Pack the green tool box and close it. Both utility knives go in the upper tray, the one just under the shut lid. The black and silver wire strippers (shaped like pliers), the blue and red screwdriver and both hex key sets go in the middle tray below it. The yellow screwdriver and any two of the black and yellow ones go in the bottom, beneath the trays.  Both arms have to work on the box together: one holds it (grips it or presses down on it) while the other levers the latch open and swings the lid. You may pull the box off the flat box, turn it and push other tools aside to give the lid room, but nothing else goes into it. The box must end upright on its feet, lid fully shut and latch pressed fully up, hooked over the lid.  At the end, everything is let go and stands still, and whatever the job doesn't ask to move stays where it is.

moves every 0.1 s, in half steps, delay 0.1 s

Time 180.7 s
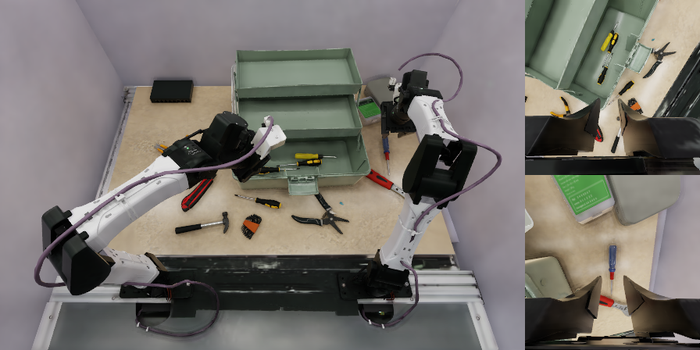C561 R609689394518589541598485490042 L494659347557569545551513415037

L483478511506484496500
L487474513506486494500
R498504499 L487472514509486492500
R498504499 L490472511509488492500
R497504501 L494476511506492494500
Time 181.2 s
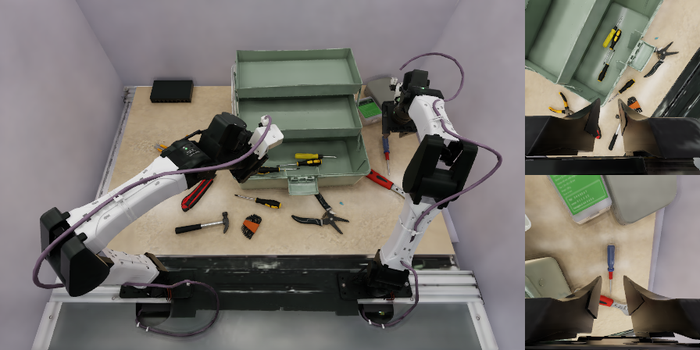C561 R610689394518589541598485489042 L492659347554570547555513418037

R498504499 L501484511506496496500
R498504499 L503494510
L506496508
L507498504
L506500502
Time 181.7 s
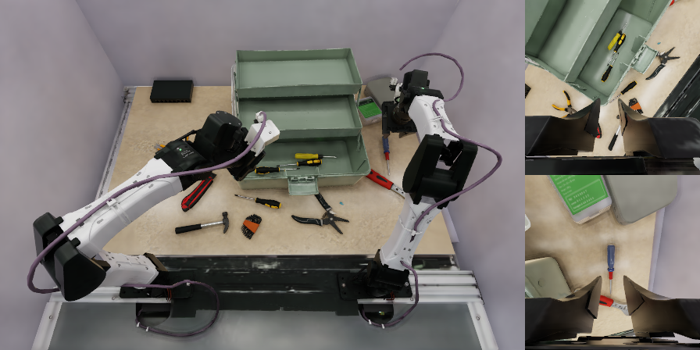C561 R610689394518589541598485489042 L491657348554567551558514420037

L504502501
L504502501
L503502499
L503504499
hold
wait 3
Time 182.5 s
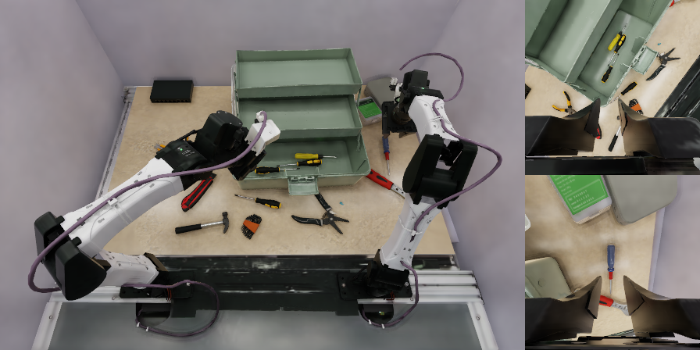C561 R610689394518589541598485489042 L491657349554567551558514420037

hold
hold
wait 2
R501524503
R503548503
R505566504
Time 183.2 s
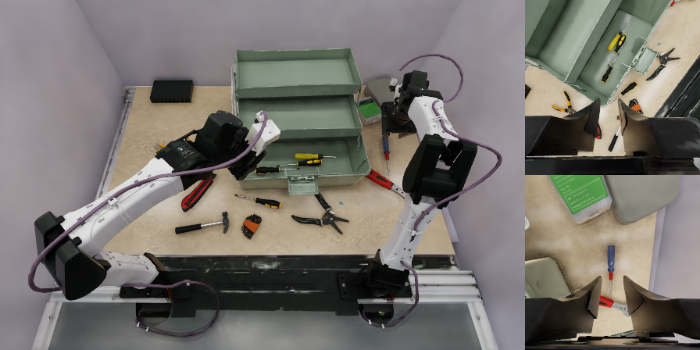C561 R610691394518590541598485489042 L491657349554567551558514420037

R508570507
R508558513
R508542513
R507530515
R508524513
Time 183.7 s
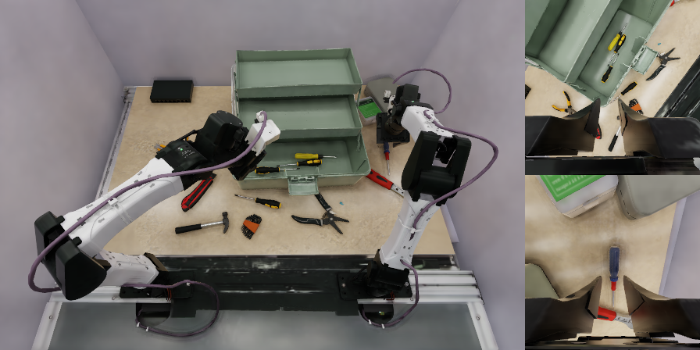C561 R610703393518590540598485489042 L491657349554567551558514420037

R509528511
R508532507
R507526504
R506516502
R506506502
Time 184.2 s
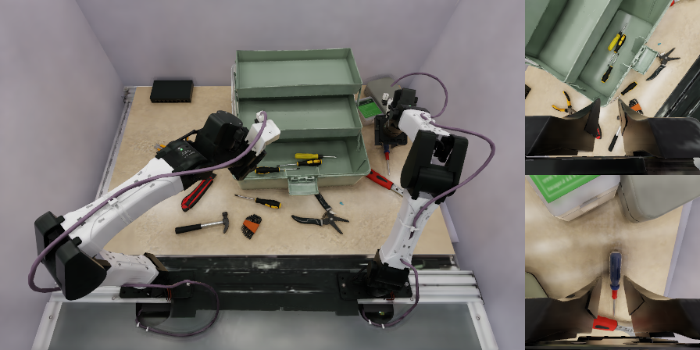C561 R610707395518590540598485489042 L491657349554567551558514420037

R506502502
R504504499
R504504499
R504504499498500499460
R504504499498500499460
